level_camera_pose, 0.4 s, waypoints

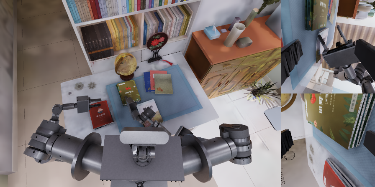R -81 1257 584, -36 57 74, 24 82 -51, 90. L -301 1199 548, 91 29 29, 24 -95 19, 67. Camera 1358, 2 88 47, 100 -2 0
R480814396464557574524582449090 L425800387591529529524405519067

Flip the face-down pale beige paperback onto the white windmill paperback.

R482807392462547580520589458096 L425800387591529529524405519066
